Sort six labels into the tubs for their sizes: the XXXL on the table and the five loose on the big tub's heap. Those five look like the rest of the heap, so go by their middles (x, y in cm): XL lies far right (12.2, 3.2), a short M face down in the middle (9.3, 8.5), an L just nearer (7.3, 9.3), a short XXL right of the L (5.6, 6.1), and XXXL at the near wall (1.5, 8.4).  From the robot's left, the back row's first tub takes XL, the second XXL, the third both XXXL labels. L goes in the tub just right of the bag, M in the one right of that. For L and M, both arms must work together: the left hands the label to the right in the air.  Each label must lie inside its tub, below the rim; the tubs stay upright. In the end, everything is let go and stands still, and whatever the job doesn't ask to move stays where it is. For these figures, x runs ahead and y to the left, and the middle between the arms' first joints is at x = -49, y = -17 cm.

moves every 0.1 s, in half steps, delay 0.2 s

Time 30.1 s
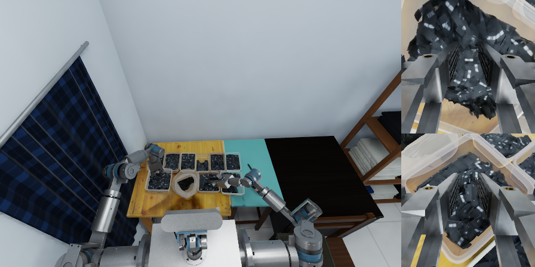C548 R512813420448574543565500576024e620759335 L422824428500600500590500544025e400693365

R514458492 L500514500
R507478496 L502508499500502500482e488510501
R502494499 L499504498500500500482e484508500
L498502501500500500489
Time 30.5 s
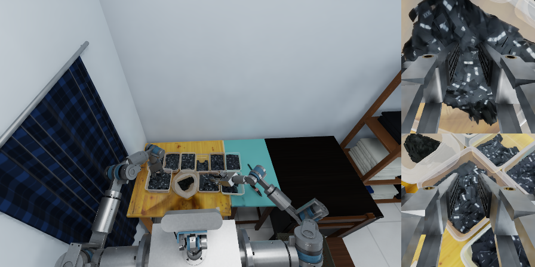C548 R514802418448573544565500576024e623756336 L422825429500600501590500544019e400695365

hold
hold
hold
L500500500500500500504
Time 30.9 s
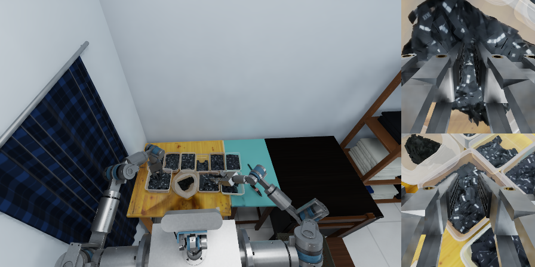C548 R515803418448574544565500576024e623756336 L422826429500600501590499544011e399695365

R480486495503500503500 L500472500
R458470489508502506500 L500444500
R426458481514502513500 L500410500497490497500
R402452475518502520500 L502388499492480492500
R388462468521502523500 L527398478489476489500
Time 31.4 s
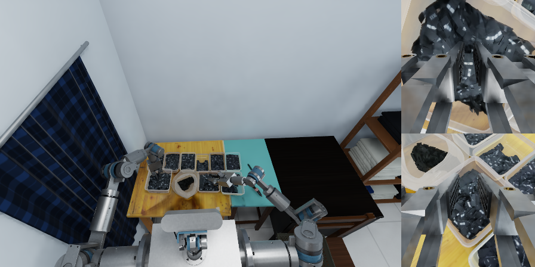C548 R506797415445568548566500575024e620759334 L421816428501600499588500547011e397688364

R383470468525502524500 L548414456487472489500
R381480466526502526500 L559438449487474489500
R382490464524504527500 L562458446487476491500
R383496466524504527496e413558408 L547472458490484494500
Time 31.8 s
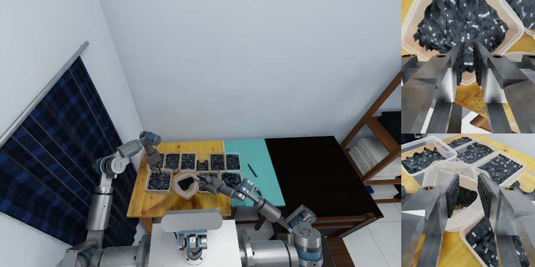C548 R481789409435547560568499573024e608769325 L430797420510599491577498564011e395677363

R381498466524502527500 L531482471493490496500
R391502480516500521500 L517492487498494499500
R400506492509500512500 L505498496
R426504504506500507500
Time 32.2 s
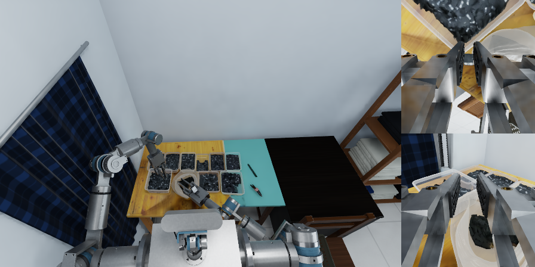C548 R460790404431526567570500572021e593778310 L437793414514598486570500571011e395672362

R448504508
R477502506
R494498500 Le492506502
Le492506502
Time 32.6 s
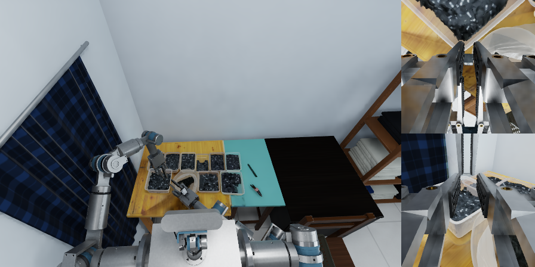C548 R446791405430521568570500572021e579779307 L437793413514598486570500571011e395671362

hold
hold
hold
hold
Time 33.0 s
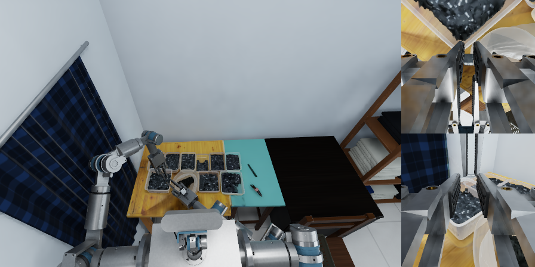C548 R445791405430521568569501572021e578779307 L438792414515598487570499571011e394671362

R488502516
R477504529
R477502529
R480502524
R489500511500500500493
R497498503500500500493
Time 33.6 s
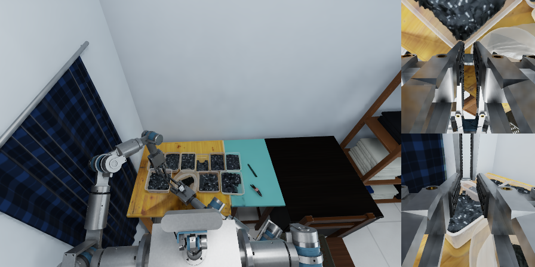C548 R442792410430521568570500572021e575777311 L438792414514598487570499571011e394671362

R500500500500500500490
R500500500500500500493
hold
hold
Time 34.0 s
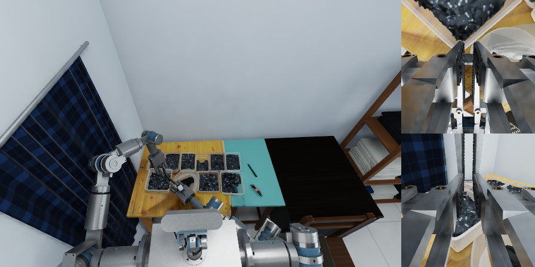C548 R440792411430521568570501572011e573777312 L438792414515598487570499571011e394671362

hold
R500500500500500500504
L500500500500500500514
L500500500500500500513
R522496482 L500500500500500500510
